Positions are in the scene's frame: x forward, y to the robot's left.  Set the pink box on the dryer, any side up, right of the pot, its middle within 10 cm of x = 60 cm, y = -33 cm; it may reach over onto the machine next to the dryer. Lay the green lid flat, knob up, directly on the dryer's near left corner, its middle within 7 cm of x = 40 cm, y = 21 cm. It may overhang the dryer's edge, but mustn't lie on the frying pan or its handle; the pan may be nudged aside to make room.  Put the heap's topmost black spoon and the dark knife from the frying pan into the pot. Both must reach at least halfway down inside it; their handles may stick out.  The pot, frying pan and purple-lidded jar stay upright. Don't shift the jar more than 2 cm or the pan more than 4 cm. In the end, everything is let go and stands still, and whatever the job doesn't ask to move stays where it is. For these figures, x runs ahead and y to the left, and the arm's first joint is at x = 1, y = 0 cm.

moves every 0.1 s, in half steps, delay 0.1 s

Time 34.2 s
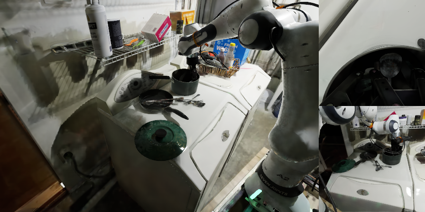C536 R562622488520598501501501400035e588521379

R501496497504506500490
R501490497504506500490
R502488495504506498490
R502488495504506498490
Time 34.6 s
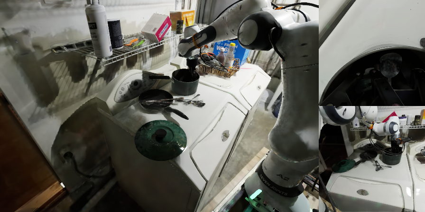C536 R562623488519598502501502400035e588522379

R502486495504506498490
R503486497504506498490
R503486497504506498490
R505486496
R505488496
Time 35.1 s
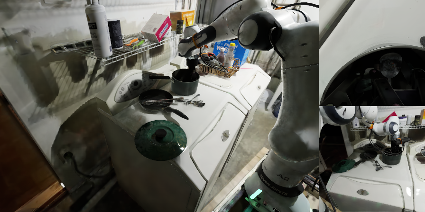C536 R561623488519598502498503400035e588521379

R505490496
R503494497
R504498498
hold
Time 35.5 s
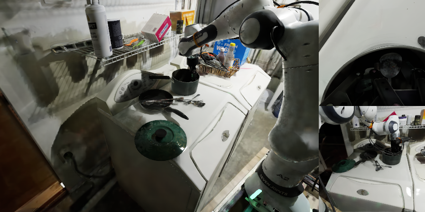C536 R562621487519598503497503400035e588520378

hold
hold
hold
hold
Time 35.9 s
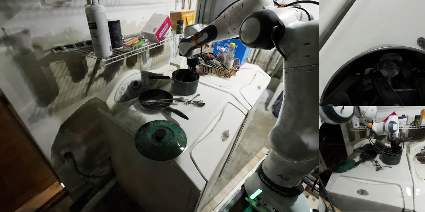C536 R562622487520598503498503400035e588520378

hold
hold
R501500502500500500514
R501500502500500500511
R501500502500500500511
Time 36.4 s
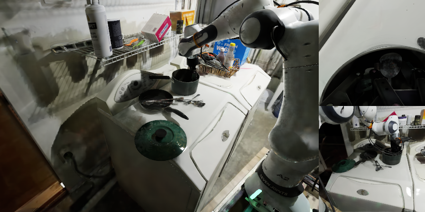C536 R562621487520598503498503400041e588520378

R501498502500500500505
hold
hold
R501488502
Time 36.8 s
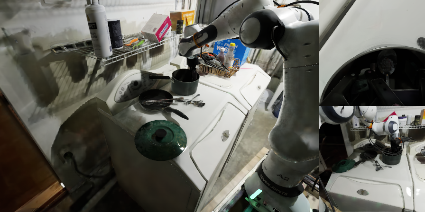C536 R562621487520598503498503400046e588520377

R501476502
R500448500
R501424497
R491408475497500508500
R482404453495498513500
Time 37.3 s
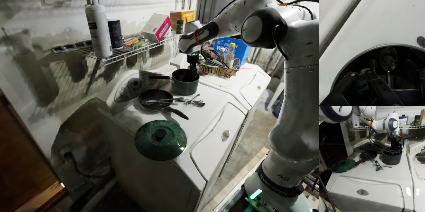C536 R562615488519598505497505400046e589518376

R459422413492496527493
R441446377489492540493
R431470345489490549493
R428484333491490554500
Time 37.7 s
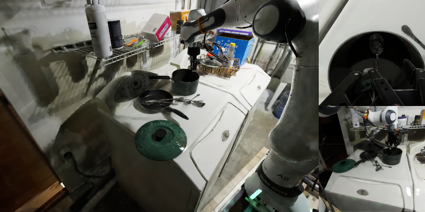C536 R554603477505600503497503400039e593510365

R433504329494490555500
R437520329497492552500
R447538346498492545500
R454550363500494539500
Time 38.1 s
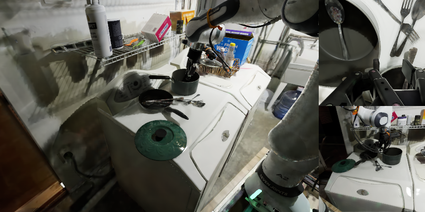C536 R542605455479598500500500400038e598503352

R467544396500494529500
R477534425501496522500
R487516456502496514500
R489502476502498510500
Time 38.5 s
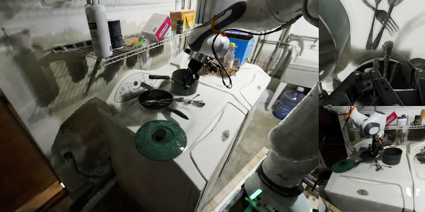C536 R539612443469595498501499400038e600500344

R490494487503498507500
R488490492503498507500
R489490494501496508500
R489492494501496508500
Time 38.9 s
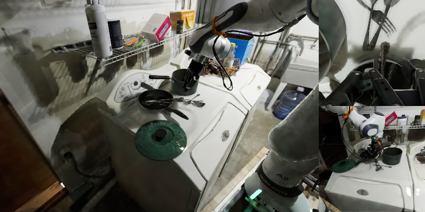C536 R539612442468595499501499400038e600500343

R491494495501498506500
R494496496
hold
hold
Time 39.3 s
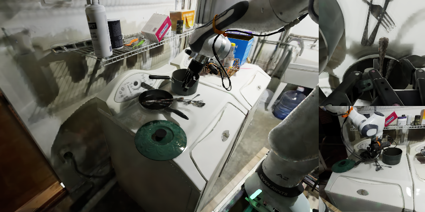C536 R537611441466594499502500400038e600500342

hold
R503502503
R503502503
hold
hold
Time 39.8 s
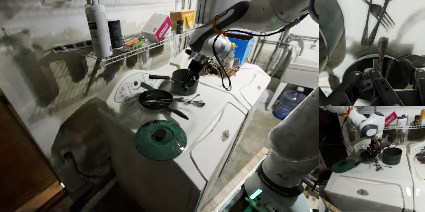C536 R537611441465594499502500400038e601500342

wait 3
R498508501
R496514502
R495532504500504500500
R492548506
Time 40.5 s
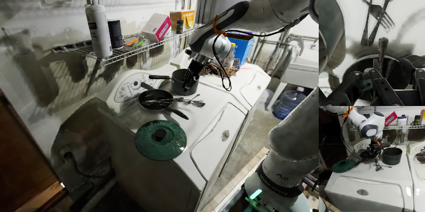C536 R537612441465594500502500400038e600500342

R488566508499506498500
R485574506499506498500
R482572508
R479566507
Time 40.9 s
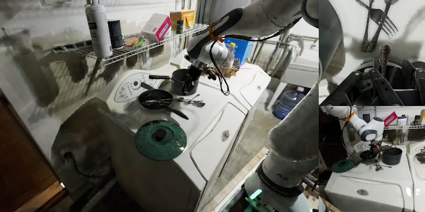C536 R537619441466594501499500400038e599501345

R476554506
R476546506
R478534505
R481526506
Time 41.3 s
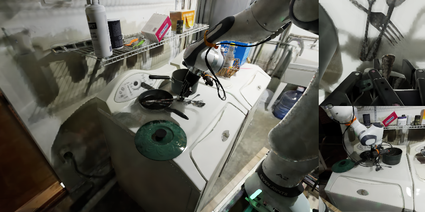C536 R535627441466594501498500400038e596502350

R485516506
R487510506
R487506506
R487504506
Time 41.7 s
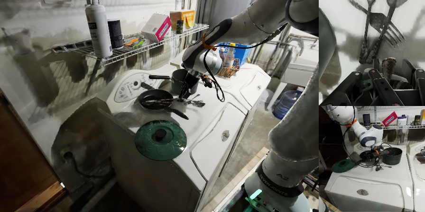C536 R534629441466594501498500400038e596503352

R487504506500500500462
R487504506500500500462
R490504507500500500466
R492504506500500500476
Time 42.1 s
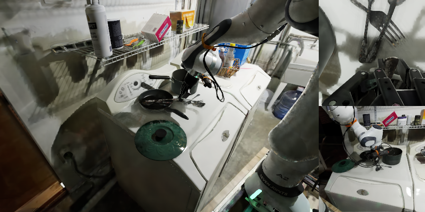C536 R534630441466594501498500400022e595503352

R496502506500500500479
R501502506500502500479
R503502503500502500479
R505500502
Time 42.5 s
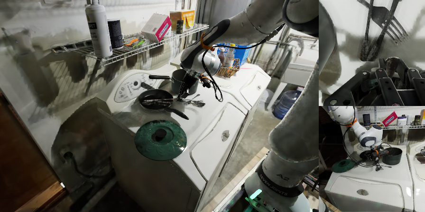C536 R532630442466594501498500400021e595504353

R504500500
hold
hold
hold
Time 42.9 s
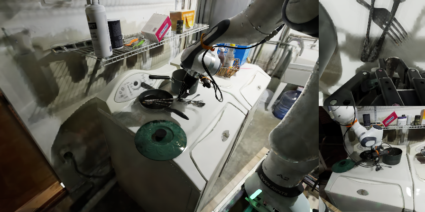C536 R533630442466594501498500400021e595504353

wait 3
R505490498
R508482499
R519454498
R528426499
R532386494497504499490
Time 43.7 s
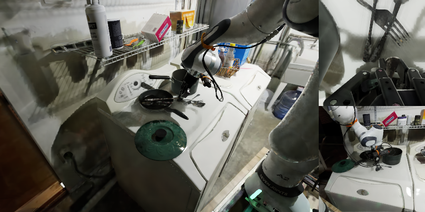C536 R534628443465594502497501400021e596503352

R535354491497506497490
R535334491495512494490
R535328491494518492490
R540352496493530490490
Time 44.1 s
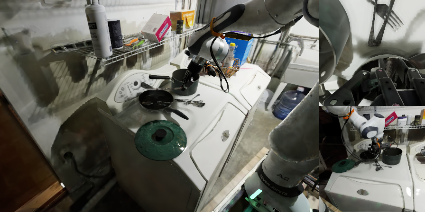C536 R537607445465594503492500400021e601500342

R547378501492538488490
R558420507491550484490
R567450514487558482490
R572470518487566480490
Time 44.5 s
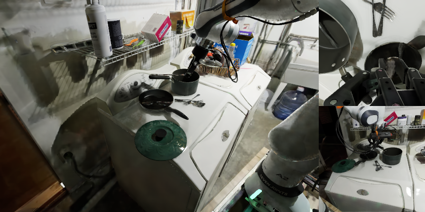C536 R542591447470595508469498405021e604498334

R572478520487570480490
R571478521487572480490
R569476522487572480490
R567476523487572480490
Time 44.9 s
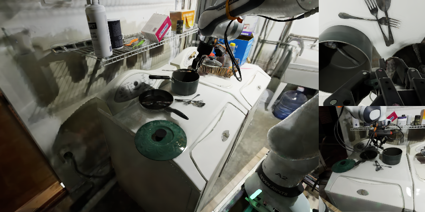C536 R551589450478597511441496419021e604498334

R566476525488572479490
R557492529486564478490
R550508533483558477490
R530540539479542477490
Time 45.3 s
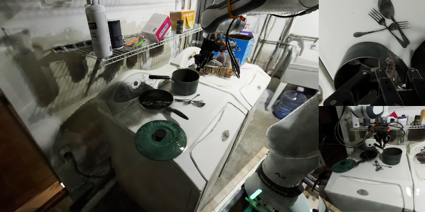C536 R560587454490599511415497447021e604499337

R515566548476530476490
R502584549474516476490
R494594551472508477490
R495582542477504482490
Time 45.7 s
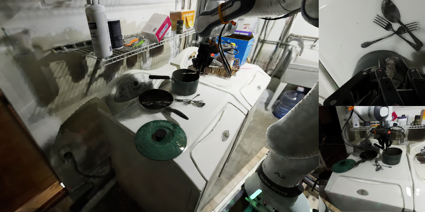C536 R561596458498600502410499457021e601501347

R498566536482504484490
R502540525488502488490
R505520515492502488490
R507500506495502489490
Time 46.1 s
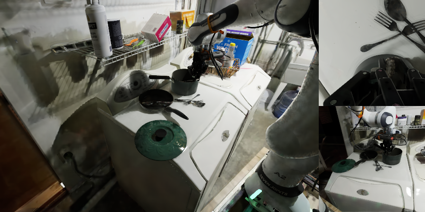C536 R559609463502600493409499458021e598506360

R509492500496502491490
R508488499496502491490
R510488498496500491490
R510490498499500492490
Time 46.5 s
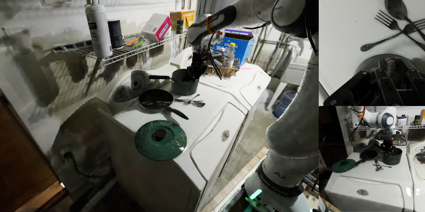C536 R559609464503600492409499458021e597507361

R510492498499500492490
R508494499498502495490
R506496499
R505498502
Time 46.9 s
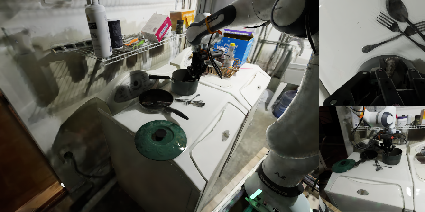C536 R559608463506599491409502458021e597507362

R505500502
hold
hold
hold
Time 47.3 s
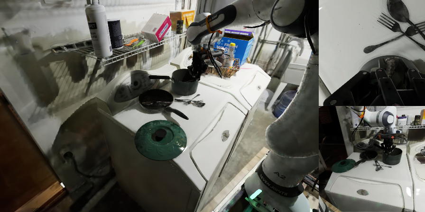C536 R560608464506599491409502459021e597507362

hold
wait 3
R500500500500498500518
R500500500500498500517
R500500500500498500518
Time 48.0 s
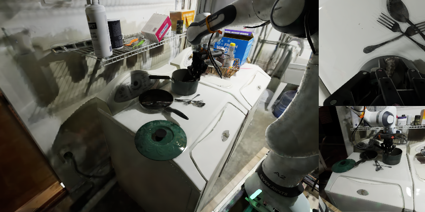C536 R560608463506599491409502459025e597507362

R500500500500498500509
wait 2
R500490500
R500480500
R497452503502500504506
